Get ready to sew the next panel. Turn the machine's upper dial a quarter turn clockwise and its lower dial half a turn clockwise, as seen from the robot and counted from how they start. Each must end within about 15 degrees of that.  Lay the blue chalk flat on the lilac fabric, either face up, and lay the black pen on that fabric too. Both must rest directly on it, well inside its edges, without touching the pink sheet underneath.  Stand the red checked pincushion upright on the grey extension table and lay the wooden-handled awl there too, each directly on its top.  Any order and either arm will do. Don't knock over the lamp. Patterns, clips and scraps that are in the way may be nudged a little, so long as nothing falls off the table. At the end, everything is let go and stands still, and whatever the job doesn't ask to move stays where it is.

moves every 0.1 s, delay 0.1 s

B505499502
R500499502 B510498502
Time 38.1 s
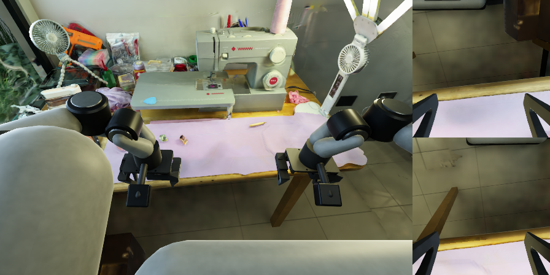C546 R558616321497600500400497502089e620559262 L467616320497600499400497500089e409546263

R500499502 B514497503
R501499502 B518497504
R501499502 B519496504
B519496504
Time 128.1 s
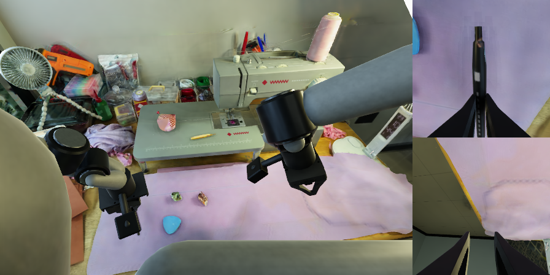C546 R560600306547586483511513599025e587506288 L455629307500600497408499460010e417518256

L503510499
L503509500
L502506499500500499519
L502503499500500499519
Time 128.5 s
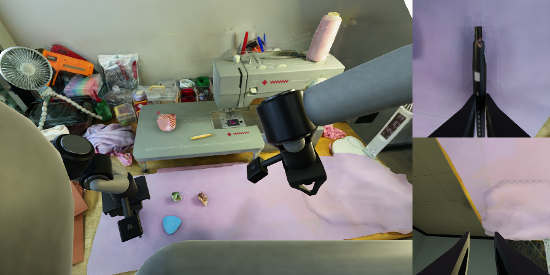C546 R560600306547586483511513599025e587506288 L455632307500600497408499460012e417520258

L502500499500500498514
L502500500
hold
hold
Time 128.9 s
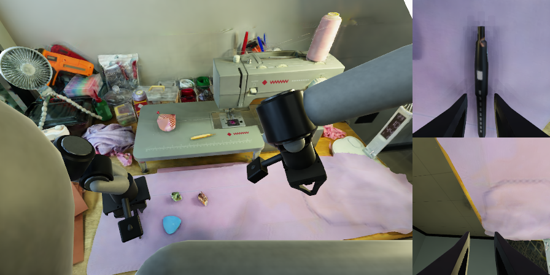C546 R560600306547586483511513599025e587506288 L455633307501600497408499460028e417521258

hold
L501494500
L501488500
L500484501500500500506
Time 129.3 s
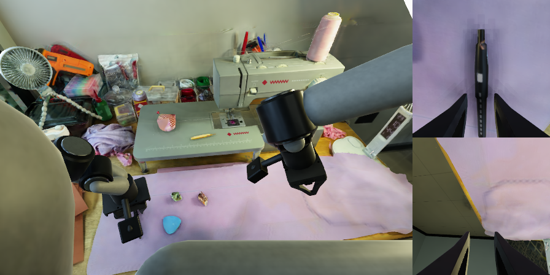C546 R560600306547586483511513599025e587506288 L455632306501600497408500460028e417520258

L501482502500500501506
L501481502
L501481503
L500485504
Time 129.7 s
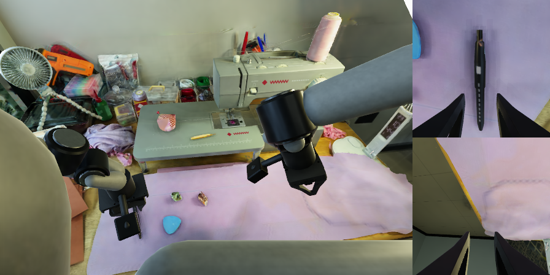C546 R560600306547586483511513599025e587506288 L455627306501600496408499460033e417517255

L500486503
L501484502
L501481503
L500481504
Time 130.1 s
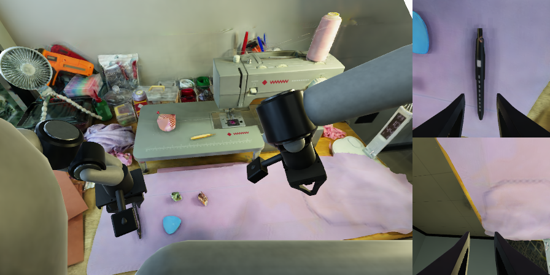C546 R560600306547586483511513599025e587506288 L455622306501600496408499460033e417515253

L501482503501501500505
L501483502501501500505
L501489502
L500494502
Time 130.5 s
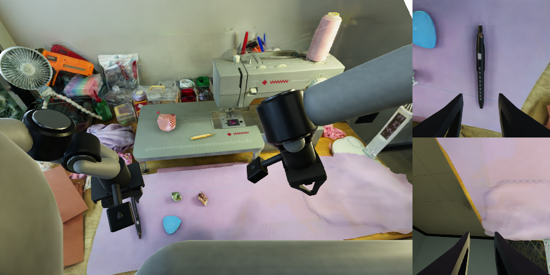C546 R560600306547586483511513599025e587506288 L455617306501600496408500461037e417513250

L501496502
L501496502
L501496502
L501496502
L501497502
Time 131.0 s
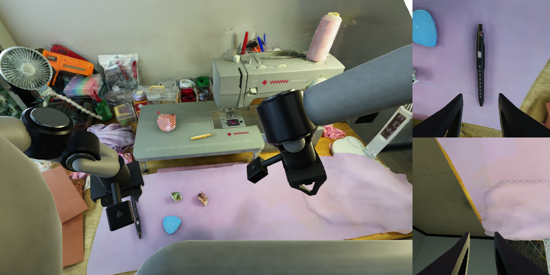C546 R560600306547586483511513599025e587506288 L455616306501600497408499461037e417512250

hold
hold
hold
hold
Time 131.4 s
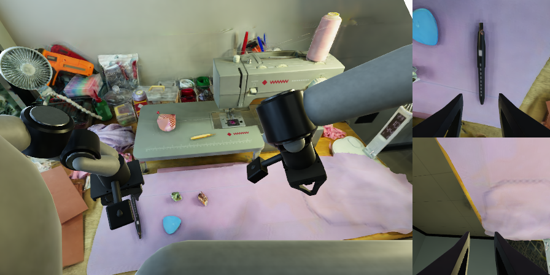C546 R560600306547586483511513599025e587506288 L455616307501600497408499461037e417512250

hold
hold
hold
hold
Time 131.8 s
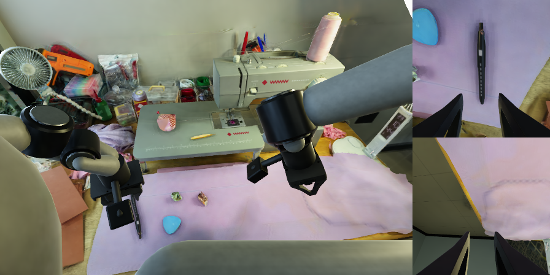C546 R560600306547586483511513599025e587506288 L455616307501600497408499461037e417512250

hold
hold
hold
hold
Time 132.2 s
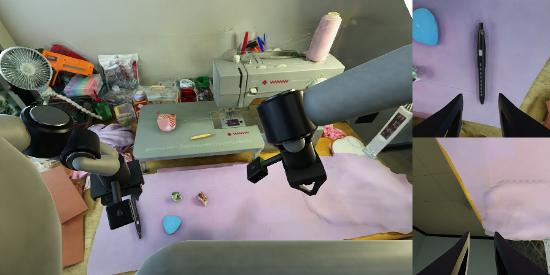C546 R560600306547586483511513599025e587506288 L455616307501600497408499461037e417512250

hold
hold
hold
hold
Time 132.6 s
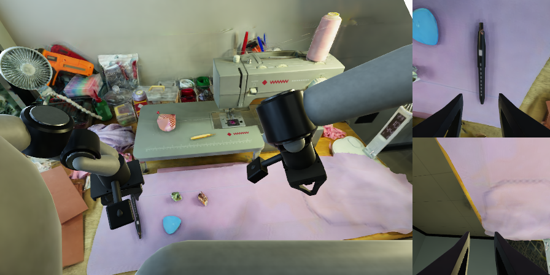C546 R560600306547586483511513599025e587506288 L455616307501600497408499461037e417512250

done
